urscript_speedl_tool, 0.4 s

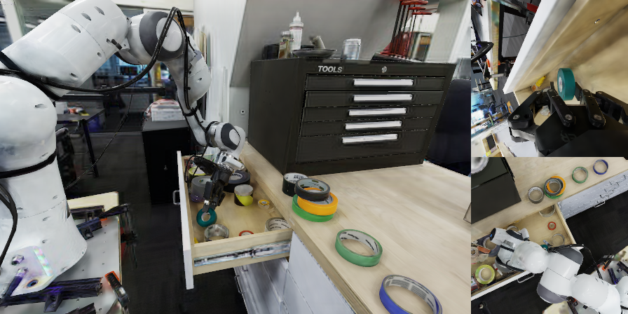R -89 484 704, -30 70 -64, 30 71 64, 38. Camera 380, 1 36 93, 100 -2 0

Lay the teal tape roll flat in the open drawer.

speedl(in_tool([0.001, 0.005, 0.002, -0.02, 0.01, -0.01]), a=5)
rq_move(40)
